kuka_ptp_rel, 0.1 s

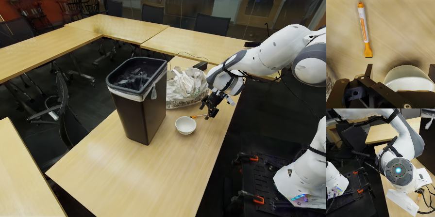R joints -7 23 -34 -131 66 140 -122, 444 -305 84, 37 22 -90, -46 89 3, 84. Camera 484 431 822, 21 -68 -70, -96 -28 -2

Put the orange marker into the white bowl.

PTP_REL {A1 -0.99, A2 1.25, A3 0.46, A4 1.02, A5 0.61, A6 -0.39, A7 -1.07}
